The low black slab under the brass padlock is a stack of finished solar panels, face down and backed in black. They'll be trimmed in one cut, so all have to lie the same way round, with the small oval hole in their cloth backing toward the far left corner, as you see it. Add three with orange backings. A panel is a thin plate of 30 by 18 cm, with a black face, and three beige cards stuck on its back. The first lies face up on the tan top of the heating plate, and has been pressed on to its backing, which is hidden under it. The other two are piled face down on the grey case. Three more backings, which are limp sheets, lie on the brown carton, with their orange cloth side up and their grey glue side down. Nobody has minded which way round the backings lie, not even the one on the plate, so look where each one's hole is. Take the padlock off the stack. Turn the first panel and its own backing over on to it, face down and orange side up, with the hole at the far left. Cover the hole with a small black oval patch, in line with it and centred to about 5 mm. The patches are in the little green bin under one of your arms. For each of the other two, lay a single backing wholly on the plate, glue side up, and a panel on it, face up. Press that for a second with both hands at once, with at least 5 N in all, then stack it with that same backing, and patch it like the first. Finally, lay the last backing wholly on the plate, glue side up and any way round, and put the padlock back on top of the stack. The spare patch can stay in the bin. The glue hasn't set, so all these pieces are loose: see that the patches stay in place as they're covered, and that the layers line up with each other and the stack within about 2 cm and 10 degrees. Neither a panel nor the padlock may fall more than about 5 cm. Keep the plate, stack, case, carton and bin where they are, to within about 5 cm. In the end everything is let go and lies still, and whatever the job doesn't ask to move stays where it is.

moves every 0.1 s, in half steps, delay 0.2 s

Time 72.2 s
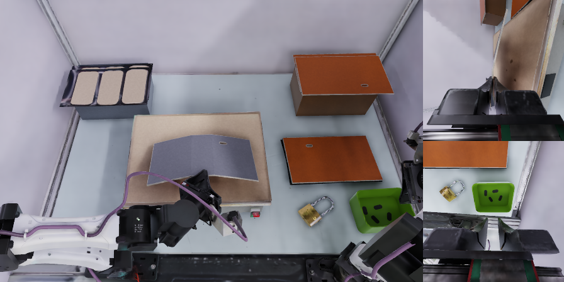C557 R621694325496594533600503504024 L493678338557526578501594467003

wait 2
R509526506502512500500 L500522498
R520552510502524500500 L500542498
R532578515500536498500 L501560496
R539594518500542498500 L503566495
R545584519501540494500 L507544495487500495514
R547572520502536490500 L507530497475500495509
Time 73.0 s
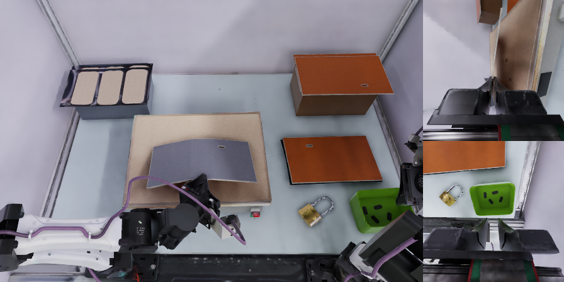C557 R622702326496594533599507492024 L492686337557528577499594467003

R544552515502530488500 L506518499462500494518
R536540511500524488500 L506516499456502497509
R529530506500518488500 L506524493455502499509
R524528503498514489500 L503538484456504503500
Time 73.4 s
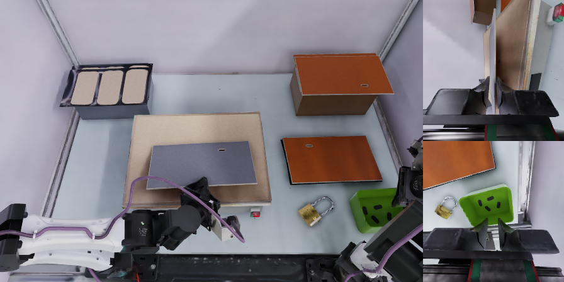C557 R626710328502594534597506478024 L493688337558534574503590456021

R516522499498508491500 L502550478460504506500
R513518496497506493500 L500550480460504508500
R509516496497504495500 L500544482462502505500
R507516493495504495500 L500538482462502505500
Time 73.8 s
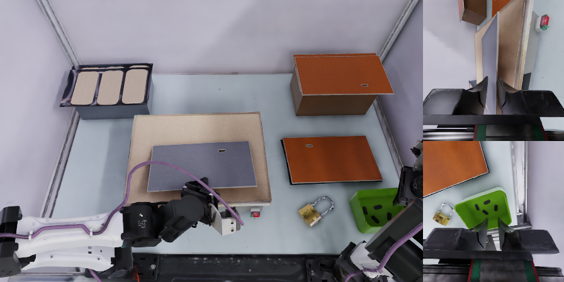C557 R627712329505594535596504474024 L493692335559546566503581442023

R507516493495502495500 L500524469471502502500
R507516493495502495500 L502512460479502504500
R505514495 L500488461485500503500
R505508497 L498470467489500502500
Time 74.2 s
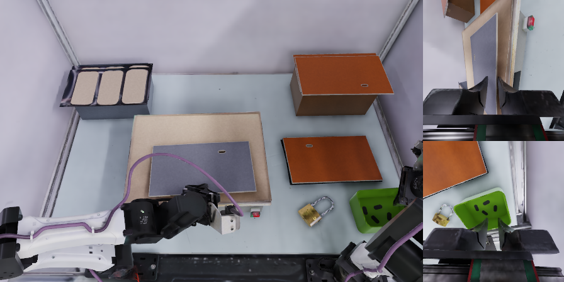C557 R628713329506594534596503473024 L493696333559554560503573432023

R504502501 L484452489490494498506
L473446503489490496506
L458450516482486490510
L448454526473484484506
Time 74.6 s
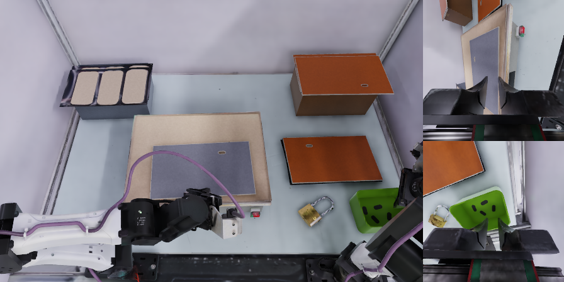C557 R629714328508594533596501472024 L494690329561555557504570429028

L441468531466484479511
L442476527462486476507
L447482520458492473512
L456482516457496471507
